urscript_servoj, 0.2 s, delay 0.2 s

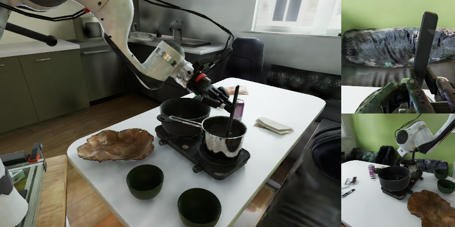R joints 25 30 -10 -101 -76 118 -53, 722 -1 264, 45 -80 -40, -88 -48 -2, 21. Camera 296 -521 567, 33 83 -45, 93 -37 0
servoj([0.4295, 0.5271, -0.1738, -1.7662, -1.3223, 2.0653, -0.9331])
rq_move(194)

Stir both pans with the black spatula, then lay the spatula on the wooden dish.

servoj([0.4437, 0.7067, -0.1383, -1.4772, -1.2446, 1.9893, -1.0483])
rq_move(255)
